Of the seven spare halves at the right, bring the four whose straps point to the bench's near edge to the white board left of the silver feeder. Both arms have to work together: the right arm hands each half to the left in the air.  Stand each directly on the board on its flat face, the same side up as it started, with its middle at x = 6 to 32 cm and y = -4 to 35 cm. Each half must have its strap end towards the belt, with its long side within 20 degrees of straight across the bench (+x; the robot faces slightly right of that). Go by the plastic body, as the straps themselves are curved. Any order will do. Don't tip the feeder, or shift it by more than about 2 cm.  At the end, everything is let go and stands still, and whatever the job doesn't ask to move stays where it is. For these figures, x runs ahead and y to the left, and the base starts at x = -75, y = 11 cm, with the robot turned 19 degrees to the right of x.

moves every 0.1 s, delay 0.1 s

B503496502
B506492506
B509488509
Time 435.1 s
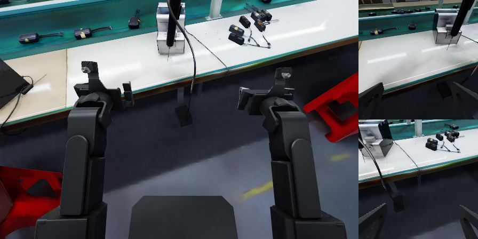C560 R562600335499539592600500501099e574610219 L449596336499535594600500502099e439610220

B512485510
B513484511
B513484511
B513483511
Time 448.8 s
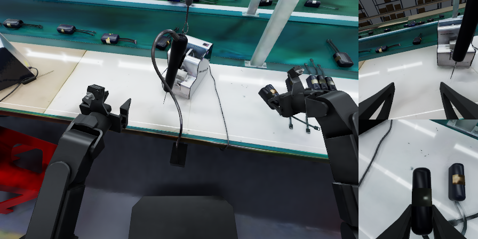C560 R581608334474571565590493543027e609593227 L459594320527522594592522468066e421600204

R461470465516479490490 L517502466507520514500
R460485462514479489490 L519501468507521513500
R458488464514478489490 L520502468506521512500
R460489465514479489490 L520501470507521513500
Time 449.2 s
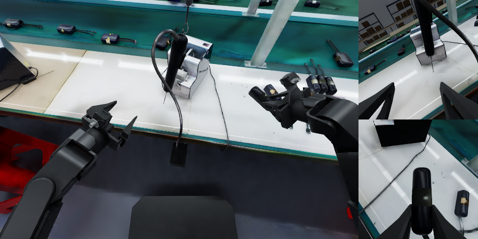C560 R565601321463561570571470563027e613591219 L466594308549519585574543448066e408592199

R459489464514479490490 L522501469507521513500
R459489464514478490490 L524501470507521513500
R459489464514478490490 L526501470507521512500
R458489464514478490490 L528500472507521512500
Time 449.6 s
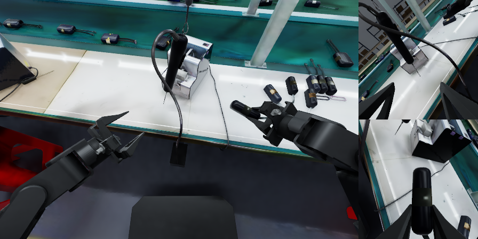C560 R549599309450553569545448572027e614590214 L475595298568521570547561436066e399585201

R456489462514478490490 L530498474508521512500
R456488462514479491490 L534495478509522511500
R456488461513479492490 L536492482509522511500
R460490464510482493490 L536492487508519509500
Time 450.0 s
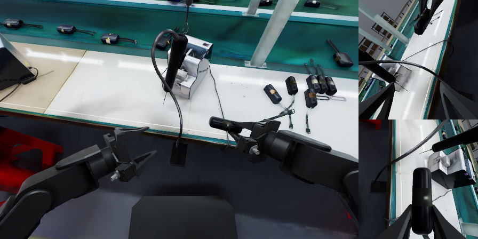C560 R532596296439548563515430569027e614590213 L488597288582529550516572433066e395584209

R465490469509485495490 L536492490508515507500
R474490478507490497490 L530494495505508503500
R479489483506492499490 L528492497502504499500
R489490493505496499490 L517494498
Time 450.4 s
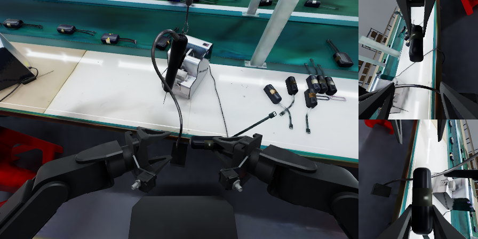C560 R521596286433548556500423564027e613591215 L498596285585533541501577436066e397587218

R496493498 L508493500
R499493501 L502495501
R500494501 L502496501
R500494500 L502496501
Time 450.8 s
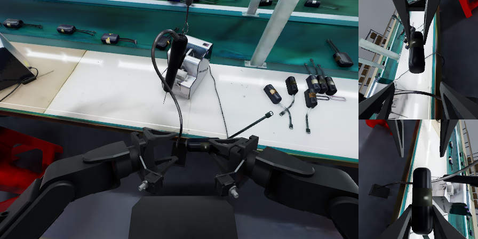C560 R520595285432547556499423563027e612591216 L500596285586532540501577436066e399588219

R500495500 L502496501
R500495501 L502496500
R501497501 L501497500
R501498501
hold
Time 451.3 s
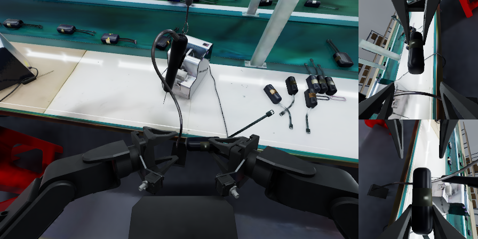C560 R520594285432547556499422563027e612591216 L500595285586531540501577437066e399589220

hold
L510500502500499499488
L520500504500499499488
L527499504499500498493
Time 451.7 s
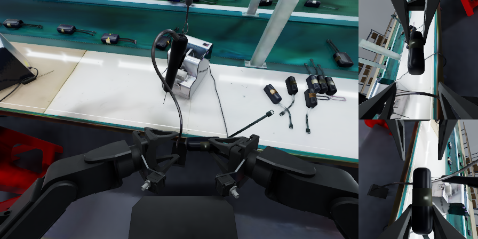C560 R520594285432547556499422563027e612591216 L504594285586531541502578437053e402591221

L526501504
L519503503
L515504502
L506504502
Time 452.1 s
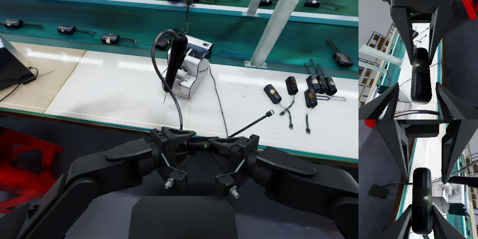C560 R520594285432547556499422563027e612591216 L512593286586529541503578438053e409596225

L502505502
L499505501499499500461
L499505501499499500461
L499506500499499500474
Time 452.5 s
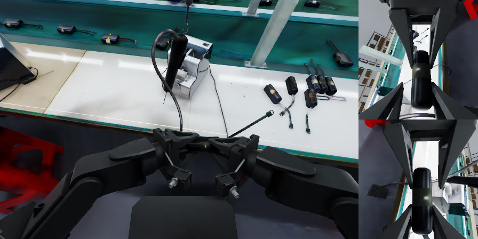C560 R520593286432546557500422562027e612591216 L513593286587529541503578438027e410597225

R499502499 L498504501499499500488
R500502499 L498503501499499500488
R499502499e503497502 L499502501499499500488
L498503502
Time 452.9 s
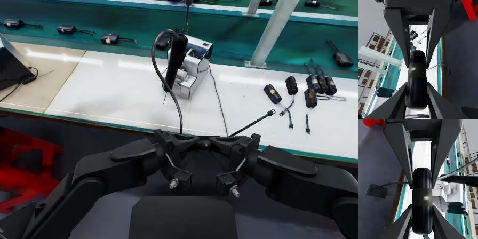C560 R520593286432546557499422562027e612591216 L513594286587529540503578438027e410597225

R499501498 L498502502
R499500498499499500528 L499502502
R500500499499500500528 L499501501
R501500500500500500521
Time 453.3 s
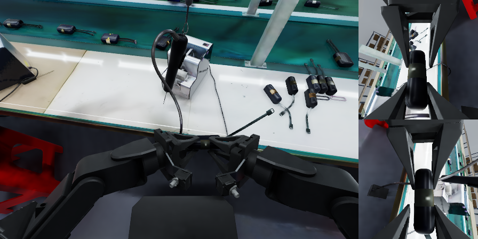C560 R520594284431547555499423564051e613591217 L513595287586530542503578438027e410597225

R502498503 L500499498
R502500502 L500499498
R501499502 L500499498
L500499498
